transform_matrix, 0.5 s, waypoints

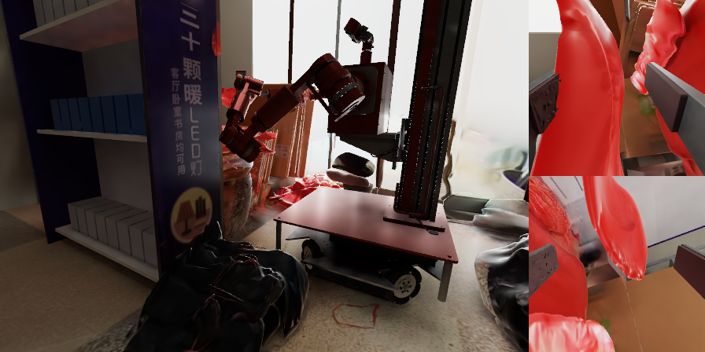R 601 -178 711, 58 81 -3, 33 -20 92, 94. L 543 23 719, 54 -83 -14, -7 12 -99, 56. Camera -194 1065 626, 49 -84 -22, -86 -51 1
right matrix: -0.747 0.328 0.579 0.601 0.546 -0.196 0.815 -0.178 0.381 0.924 -0.032 0.711; gripper: 0.094
left matrix: -0.842 -0.075 0.535 0.543 -0.540 0.116 -0.833 0.023 0.000 -0.990 -0.138 0.719; gripper: 0.056

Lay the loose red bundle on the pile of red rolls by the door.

right matrix: -0.863 0.180 0.473 0.610 0.464 -0.089 0.881 -0.150 0.201 0.980 -0.007 0.706
left matrix: -0.848 -0.073 0.525 0.543 -0.530 0.118 -0.840 0.023 0.000 -0.990 -0.139 0.718; gripper: 0.017
